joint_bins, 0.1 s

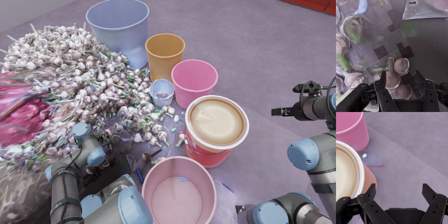R joints -72 -54 -111 -76 82 14, 375 -440 436, 50 0 -87, 2 -100 1, 87. L joints -52 -65 -145 -59 90 99, 284 439 95, 0 0 -100, -88 -47 0, 57. Camera -84 38 1083, 57 3 -82, 4 -100 -1

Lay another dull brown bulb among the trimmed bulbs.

128 128 128 128 128 128 254 135 122 127 136 128 128 167
